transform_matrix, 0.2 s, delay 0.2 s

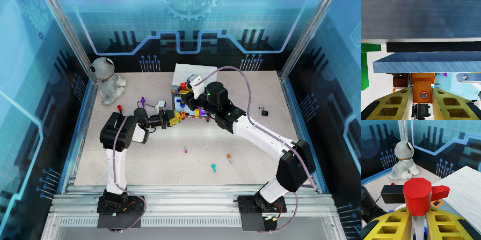R 390 29 302, 67 70 -26, 72 -69 0, 12. L 381 54 119, 19 -98 1, -1 1 100, 19. Camera -151 34 984, 51 1 -86, 0 -100 -1
right matrix: 0.182 0.722 0.667 0.390 0.188 -0.692 0.698 0.029 0.965 -0.002 -0.262 0.302; gripper: 0.012
left matrix: 0.982 -0.007 0.187 0.381 0.187 0.011 -0.982 0.054 0.005 1.000 0.012 0.119; gripper: 0.019

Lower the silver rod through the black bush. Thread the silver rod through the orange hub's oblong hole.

right matrix: 0.184 0.723 0.666 0.391 0.189 -0.691 0.698 0.029 0.965 -0.003 -0.264 0.291; gripper: 0.000
left gripper: 0.000
